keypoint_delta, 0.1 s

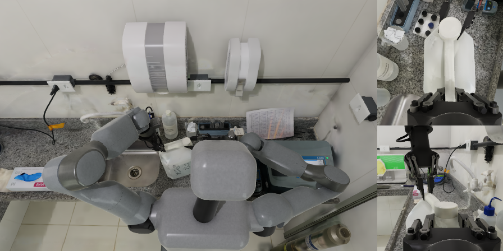R -29 986 568, -97 21 12, 12 -1 99, 43. L -143 988 535, 29 95 9, 29 0 -96, 20. Camera 1265, -2 83 56, 100 2 0

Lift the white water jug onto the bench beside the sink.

R513513504505501543495502458 L510503504497498518509498481
